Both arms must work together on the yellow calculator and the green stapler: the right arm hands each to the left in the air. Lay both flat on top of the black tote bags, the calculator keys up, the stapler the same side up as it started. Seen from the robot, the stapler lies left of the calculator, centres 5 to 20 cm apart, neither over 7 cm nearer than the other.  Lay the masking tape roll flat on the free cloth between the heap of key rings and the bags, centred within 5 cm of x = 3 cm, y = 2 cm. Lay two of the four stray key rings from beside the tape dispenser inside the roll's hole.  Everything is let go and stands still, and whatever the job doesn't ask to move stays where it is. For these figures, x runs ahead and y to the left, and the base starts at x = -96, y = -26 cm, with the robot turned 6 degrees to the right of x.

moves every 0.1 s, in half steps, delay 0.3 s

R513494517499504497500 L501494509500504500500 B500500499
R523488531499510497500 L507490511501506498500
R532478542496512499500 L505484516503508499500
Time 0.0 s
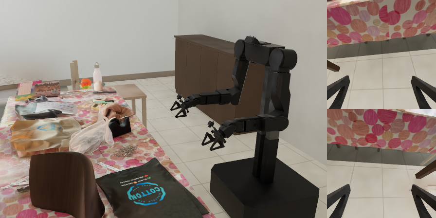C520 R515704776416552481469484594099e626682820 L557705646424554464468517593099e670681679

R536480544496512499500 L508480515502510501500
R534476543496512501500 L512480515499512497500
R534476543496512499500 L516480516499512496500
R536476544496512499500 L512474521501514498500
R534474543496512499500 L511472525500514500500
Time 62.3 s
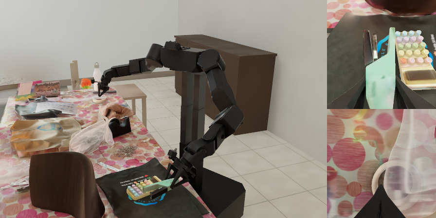C520 R378688823461591484460499591000e469621827 L503682517435563458446501584042e580637597

L502528493
L499524496
L497518500
L496514501
L496514501
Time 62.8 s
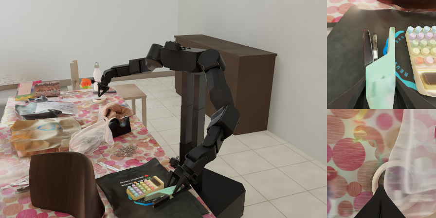C520 R378688823461591484459499591000e469621827 L504688514436564457444500583042e576635595

L494518503
L494520503
L496516504
L496508504e494508503
L497508505
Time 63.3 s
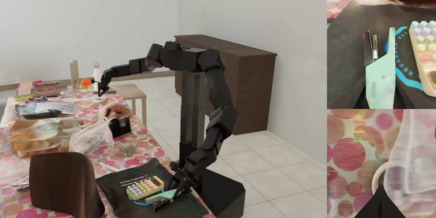C520 R378688823461591484459499591000e469621827 L504691513436564457444500583042e574635595

L494508505
L498512507
L498512507
L498510507
L498508507
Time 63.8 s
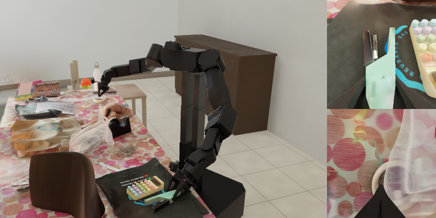C520 R378688823461591484459499591000e469621827 L503692513437564457444501583042e573635595

L497504503
L497502503
L500506503
hold
hold
hold
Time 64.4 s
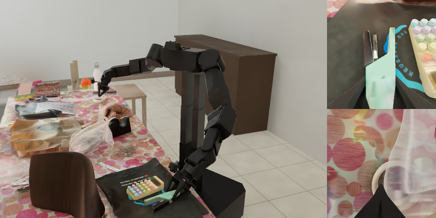C520 R378688823461591484459499591000e469622827 L503692513436564457444500583042e572636595

R497508500500514500500 L500506500
R494512500500526500500 L500508500
R495520483496524501500 L501510501500498500521
R500528482496522501500 L501506501499498499521
R504528486496512501500 L499502501499500499520
R505524488 L503506503501502499505
R505522493 L503492503
R506526497 L501472499
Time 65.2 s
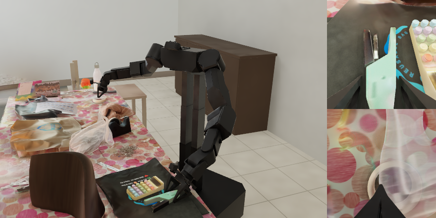C520 R375691824459591492480499598000e470626825 L503693513436563456444500583061e572636595

R507526499 L503458497
R510528505 L506448495
R510522505 L513440488
R510518505 L519436485493498501500
R511516498 L519440485493498501500
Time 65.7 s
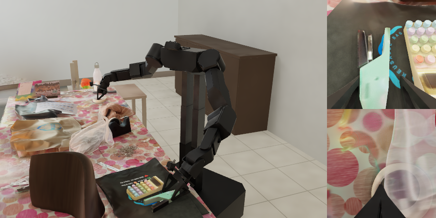C520 R375694822458590491478499598000e470628825 L500690516436566460445498584061e573637595

R513516494 L519446491
R512516487499502499514 L518458508497510497496
R512514484499500499510 L517466525497520494500
R508508476499498499518 L520470531498524491491
R508508476499498499510 L518472538496526490494
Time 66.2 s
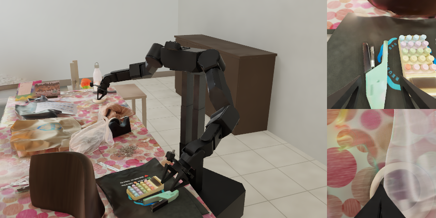C520 R376696823458590492480499598002e470628824 L500680517435565461448499585060e577636596

R508508476497498500516 L515472538496526490491
R510508478497500500512 L515474540498528489495
R510508478497500500517 L515476540498528489491
R510508478497498500512 L514470536496526490494
R508508479499498499516 L514468536498526491491
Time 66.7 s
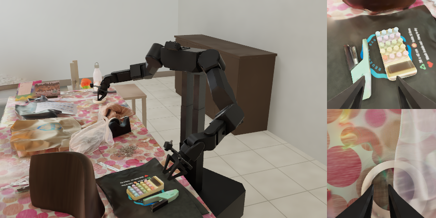C520 R376695820458591492480499598028e471630824 L500676529433571479470501595046e582634596

R508508479500498500511 L512468537498528491494
R507506481499498501516 L511466533495526491491
R508508485497500500512 L510460532495526491494
R506508492497500500507 L512468513496516496500
R505508490 L511470506495512497494
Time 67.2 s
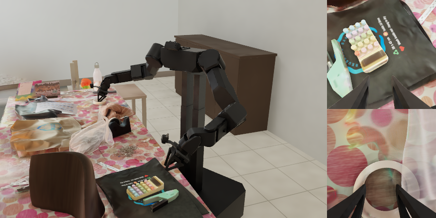C520 R377695817458591492479499598053e472631824 L500673542436577497496500600032e584632595

R506508492 L515476514496514496494
R506508492 L513474515496516496500
R506508495 L512476505496510496500
R506506497 L511476501495506497495
R506506497 L513478502496506498495
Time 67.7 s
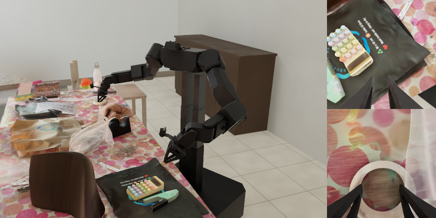C520 R377696817458590492480499598059e472631824 L499671550440579508513499599022e584630594

R506506497 L514478504497508497500
R504504499 L514478501496508496500
R503504500 L513478499495506497500
R503504500 L513478502496506498500
R503504500 L514482498496504498500
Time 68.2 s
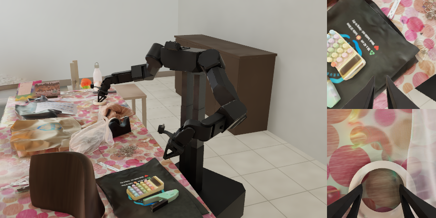C520 R377696816458590491480500598059e473632824 L499669553443581513520498598017e583629593

R503504500500500497516 L515482489
R503504500500500497516 L515482487
R501502501500500500511 L515484489
R501502501500500500511 L515484489
R501502501501500499511 L515484489
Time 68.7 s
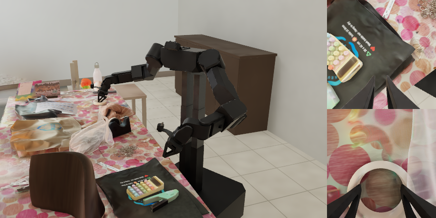C520 R377696816458590491480500598064e473632824 L498668555444582515523498597017e583628593

R503502503501500499511 L510488491
R501502501500500500511 L503494494
R503502503500500500511
R503502503501500499511
R503502503501500499511
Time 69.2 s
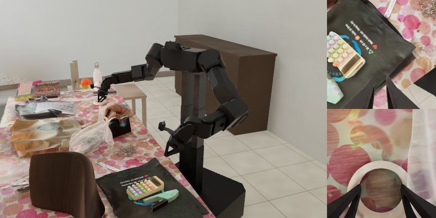C520 R377696816458590491480500598064e473632824 L500667554444582513523500597017e584626593

R503502503500500500511
R503502503501500499511
R503502503501502499510
R501496501485502495510
R503488497469500493511
R500500500500500500510 B500500500
R500500500500500500510
R497516506511498501510
R497512503504500499510
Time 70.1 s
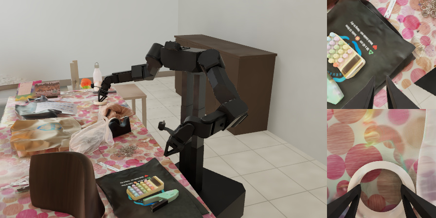C520 R379694812461589476477516596064e473632824 L500666554444582513523500597017e584626593

R501510507501502499510
R502510509501502499510
R502510509500502497510
R504510510500502497510
R502510511502504496510
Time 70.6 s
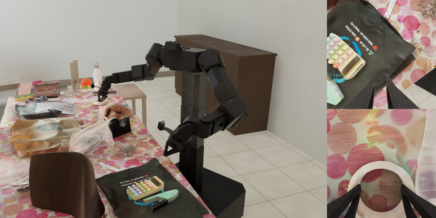C520 R379695811460589479475511596064e473632824 L499666554444582513523500597017e584626592

R504494502503504497510
R505478490503502497510
R509452468510504502510
R504426451519504509510
R509408427516482515510
R513402416506464519510
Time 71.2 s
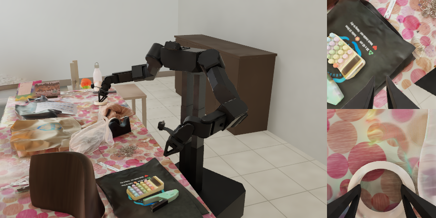C520 R381694810463591484481510598064e475632824 L499666554444582513523500597017e584626592

R519412432503462519510
R526424442501464516510
R527426443501464516510
R526424442499462517510
R523432442498466515510
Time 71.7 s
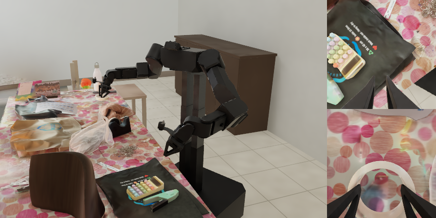C520 R388678792458589480457500590064e482629827 L500666554444582513523500597017e584626592

R518442451499472511510
R517450450498474510510
R514456453499476511510
R512460448498476510510
R513462445497476508510
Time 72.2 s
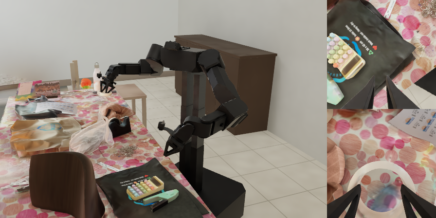C520 R396666779459585467434498575064e485625828 L500666554444582513523500597017e584626592

R510464442497478508510
R509468441497478508510
R511472428495476507510
R510476418495474507510
R511478414494472508510e456510494
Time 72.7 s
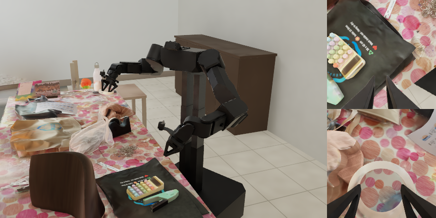C520 R401662767462582457422498563064e485625828 L500666554444582513523500597017e584626592

R500476438497482508510e464510493
R502478439495484507510
R506480430495478507510
R509478414494474508510
R502476439495482507510
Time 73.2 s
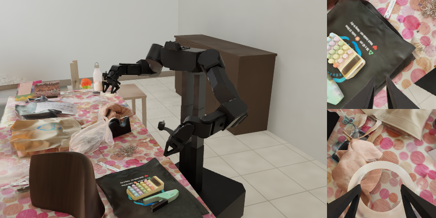C520 R406662753470580448414500550064e480627827 L500666554444582513523500597017e584626592

R504480442495482507510
R506482432495482507510
R511480417494476508510
R506478441495482510510
R505482446498484507510
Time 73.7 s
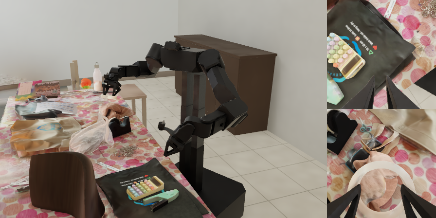C520 R410662738478577440407503538064e472628825 L500666554444582513523500597017e584626592

R509482435497482506510
R514478420497476508510
R508480447498484510510
R511482450498484507510
R514482438500484506510
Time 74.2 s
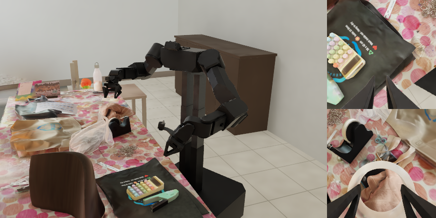C520 R415661722486573433403503524064e461630821 L500666554444582513523500597017e584626592

R518478424500480508510
R512478448500484508510e449498473
R515482454501486507510e453500472
R517484441500488506510
R526482431501484507510
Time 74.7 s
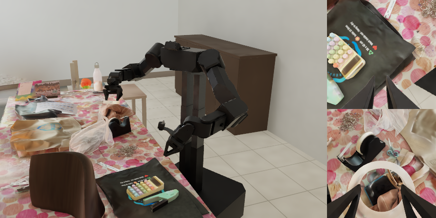C520 R420660708494572431401503512064e448632814 L500666554444582513523500597017e584626592

R514480455502488509510
R515480457502488509510
R518482449504490507510
R525476432502488509510
R516482456500492506510
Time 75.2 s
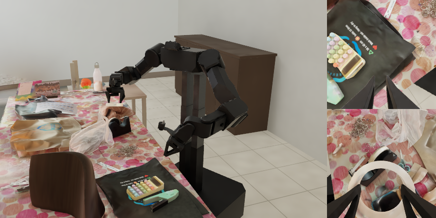C520 R426661695500574433400502503064e437636804 L500666554444582513523500597017e584626592

R525484453499492501510
R522488450506492503510
R531476427498490504510
R517482453498496504510
R519488458501494501510e466494447
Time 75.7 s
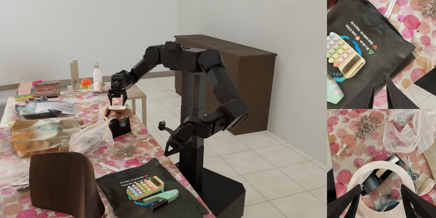C520 R433659682504577437400500494064e429642789 L500666554444582513523500597017e584626593

R518492451506494503510e457488434
R522488437505492506510
R514492455501496501510
R515500454501498499510e474490445
R508508452507498502510e465476437
